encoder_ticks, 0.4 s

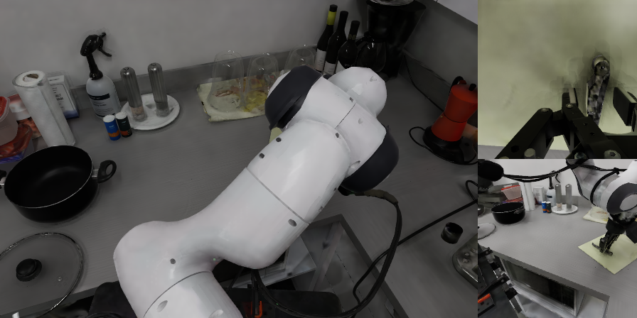R joints -51 56 30 -91 -22 136 -102, 616 -248 19, 0 19 -98, -100 5 1, 42. Camera -176 -84 874, 69 2 -73, 3 -100 0
1472,2685,2390,1014,1800,3594,892,42

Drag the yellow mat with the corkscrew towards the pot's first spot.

1472,2685,2390,1014,1799,3594,896,0
